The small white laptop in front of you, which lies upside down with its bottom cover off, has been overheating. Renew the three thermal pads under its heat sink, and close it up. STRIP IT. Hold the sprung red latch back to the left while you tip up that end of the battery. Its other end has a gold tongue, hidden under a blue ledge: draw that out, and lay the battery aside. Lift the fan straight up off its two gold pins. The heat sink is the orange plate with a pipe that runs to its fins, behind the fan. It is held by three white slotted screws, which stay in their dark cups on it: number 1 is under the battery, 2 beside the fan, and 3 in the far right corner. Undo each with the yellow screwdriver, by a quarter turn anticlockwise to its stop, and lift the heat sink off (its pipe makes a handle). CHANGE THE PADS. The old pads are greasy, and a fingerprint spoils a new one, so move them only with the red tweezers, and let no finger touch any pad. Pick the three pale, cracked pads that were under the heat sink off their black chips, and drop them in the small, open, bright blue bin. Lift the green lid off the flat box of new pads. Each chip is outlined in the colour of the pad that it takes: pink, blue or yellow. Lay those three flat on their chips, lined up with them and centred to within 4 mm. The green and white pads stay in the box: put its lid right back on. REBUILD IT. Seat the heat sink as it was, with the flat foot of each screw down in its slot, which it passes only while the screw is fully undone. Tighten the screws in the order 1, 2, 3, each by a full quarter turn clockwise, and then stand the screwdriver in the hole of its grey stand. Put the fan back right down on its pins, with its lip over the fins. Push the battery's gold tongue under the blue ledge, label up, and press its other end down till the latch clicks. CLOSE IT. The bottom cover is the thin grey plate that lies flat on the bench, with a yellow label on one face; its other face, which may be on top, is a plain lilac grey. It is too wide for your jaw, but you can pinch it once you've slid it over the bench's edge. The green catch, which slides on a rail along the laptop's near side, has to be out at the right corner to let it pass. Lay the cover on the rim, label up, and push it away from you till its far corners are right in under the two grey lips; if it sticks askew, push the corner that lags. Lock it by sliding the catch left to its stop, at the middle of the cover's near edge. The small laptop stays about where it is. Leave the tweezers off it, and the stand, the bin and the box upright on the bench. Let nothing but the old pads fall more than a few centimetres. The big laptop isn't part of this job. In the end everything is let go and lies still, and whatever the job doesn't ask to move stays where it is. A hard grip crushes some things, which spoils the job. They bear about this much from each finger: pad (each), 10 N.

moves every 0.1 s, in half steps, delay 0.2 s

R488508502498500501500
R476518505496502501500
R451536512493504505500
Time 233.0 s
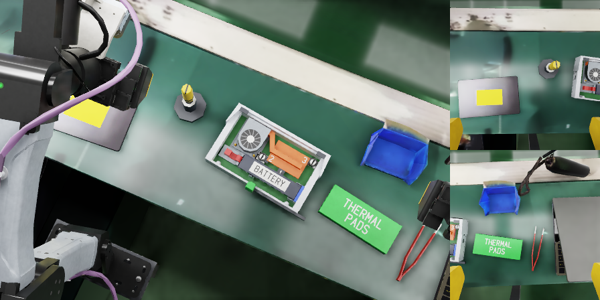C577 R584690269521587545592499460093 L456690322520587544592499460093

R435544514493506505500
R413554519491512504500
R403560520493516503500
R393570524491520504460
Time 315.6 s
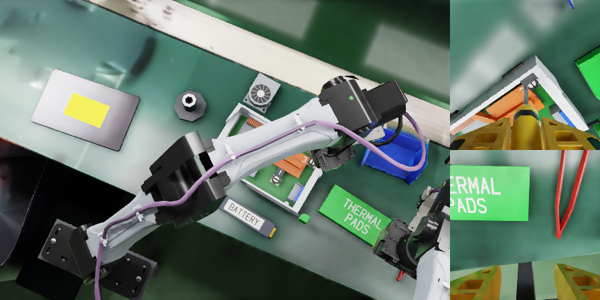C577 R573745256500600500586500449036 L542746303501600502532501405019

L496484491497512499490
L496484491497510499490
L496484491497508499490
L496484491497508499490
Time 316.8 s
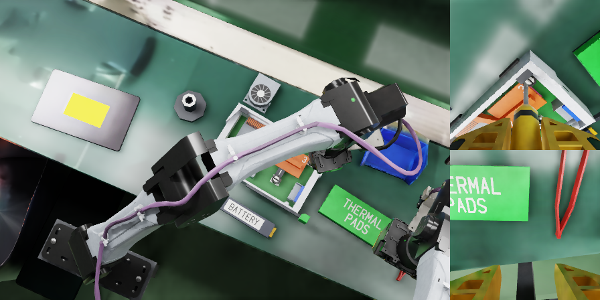C577 R573745256500600500586500449036 L541746302499600501525501403019

L502488499
L502488499
L502490499
L502490499
L502490499
L502494499
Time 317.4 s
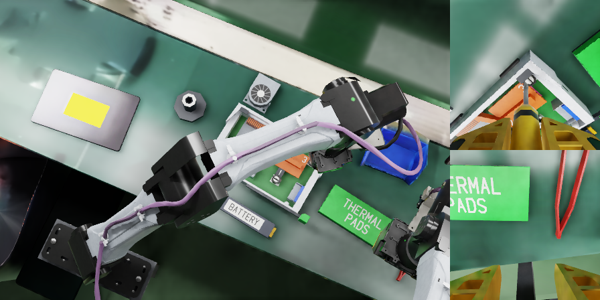C577 R573745256500600500586500449036 L541745302500600501525501403019

hold
hold
hold
hold
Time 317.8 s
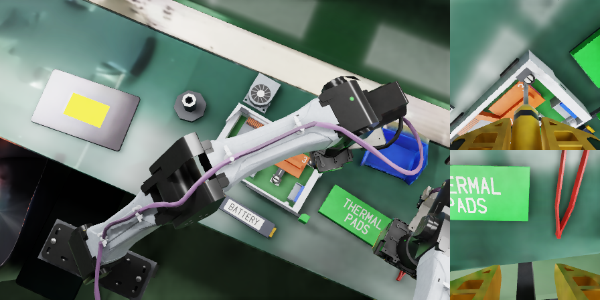C577 R573745256500600500586500449036 L541744302501600501524501403019

L500504500
L500508500
L502510499
L502514499499498503490
L502516499
L502518499
L502518499
L502518499
L502518499
L502518499
L502518499
L502518499
L502518499
L502518499
L500516500
L500516500
L497516499
L497512499
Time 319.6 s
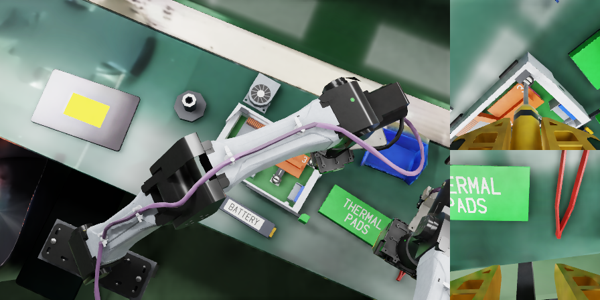C577 R573745256500600500586500449036 L542745302501600501525501403019

L497506499
hold
hold
hold
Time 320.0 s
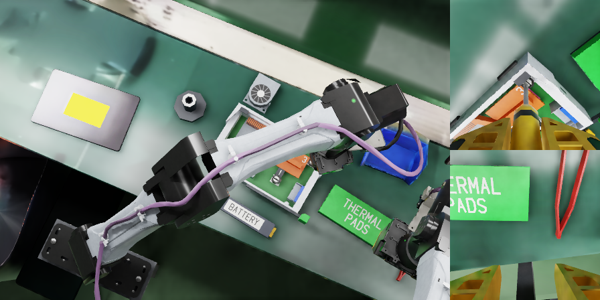C577 R573745256500600500586500449036 L542747301500600500525500403019

L500502500
L498504501498500501490
L500506500
L500508500499500503490
L498510501
L498512501497500503490
L499506503
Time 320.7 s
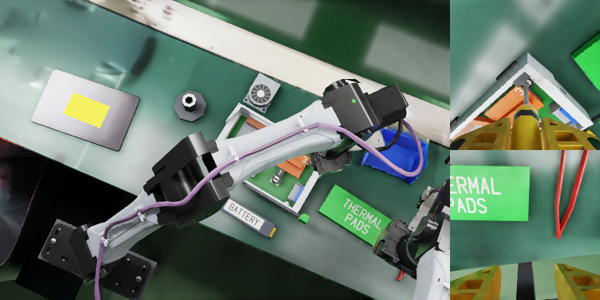C577 R573745256500600500586500449036 L542748301499600500525500403019

L499504503
L499504503
L499504503
L498504501
L498504501
L498504501
L500504500
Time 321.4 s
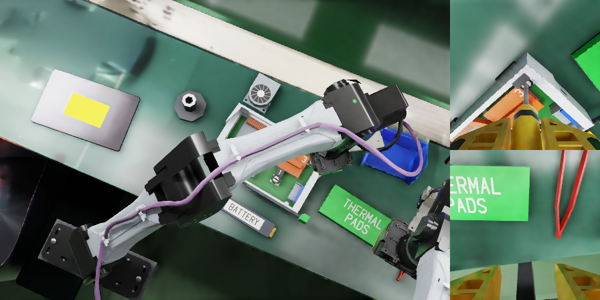C577 R573745256500600500586500449036 L542748301499600500525500403019

L500504500
L499504498
L499504498
L499504498
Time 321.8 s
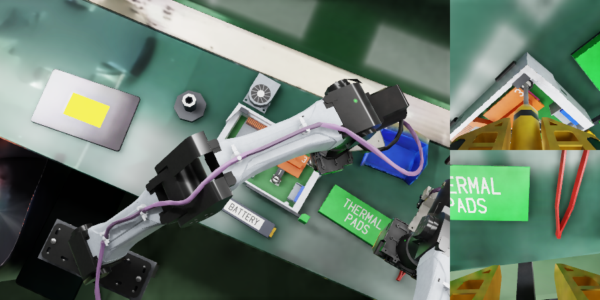C577 R573745256500600500586500449036 L542748301498600499525500403019

hold
L499506498502488499490
L499508498504476499490
L497508499504448499490
L494508500502424499490
L494508502500398500490
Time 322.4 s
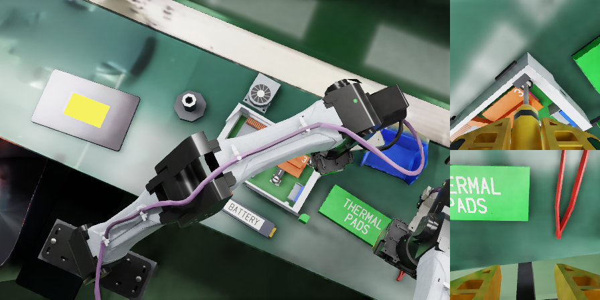C577 R573745256500600500586500449036 L542748301499600500533500406019

L494508502500380500490
L496508500500368500490
L497508497500362500490
L497508497500360500490
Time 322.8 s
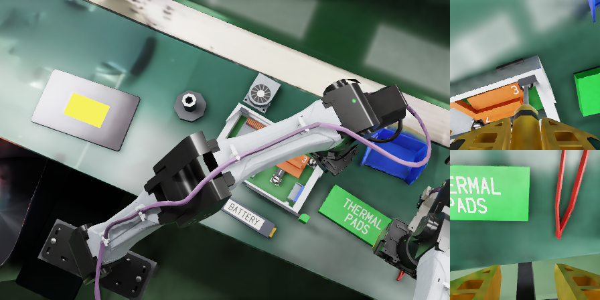C577 R573745256500600500586500449036 L542748301499600500574500433019

L497508497500358500490
L497508499500364500490
L497508499500370500490
L497508499500388500490
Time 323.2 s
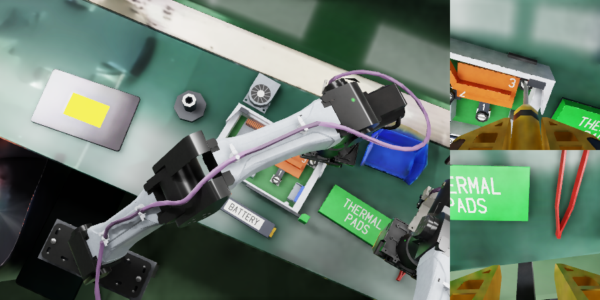C577 R573745256500600500586500449036 L541748301499600499600501491019

L497508499500402500490
L497508499500428500490
L497508499500450500490
L497508499500470500490
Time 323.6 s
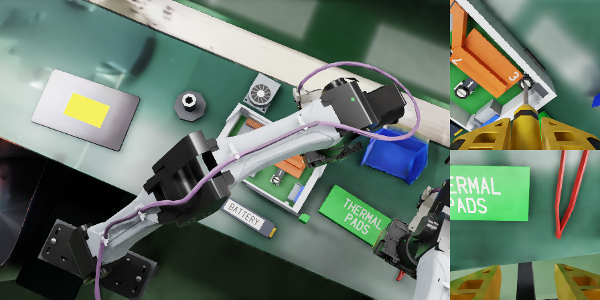C577 R573745256500600500586500449036 L541748301499600499594501534019

L497508499500480500490
L497508499500486500490
L497508499500488500490
L497508499500488500490
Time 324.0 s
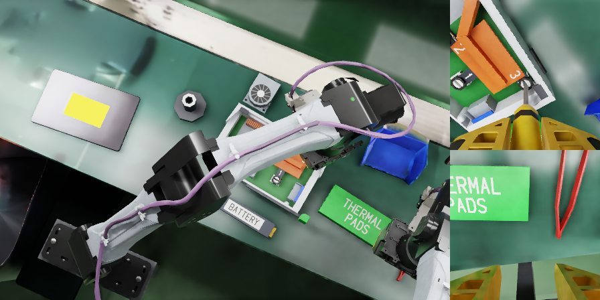C577 R573745256500600500586500449036 L541748301499600499589501545019

L497508499500488500490
L497508499500488500490
L497508499500490500490
L497508499500490500490
L497508499500490500490
L497508499500490500490
L497508499500490500490
L497508499500490500490
L497506499500508500490
L497504499500526500490
L500498500501524497490
L500490500502518495490
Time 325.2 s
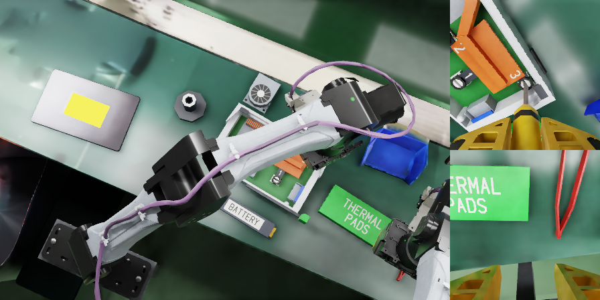C577 R573745256500600500586500449036 L541748301499600499590501543018

L503484501503510492490
L503478501503506492490
L503466501502504495490
L503452501501504497490
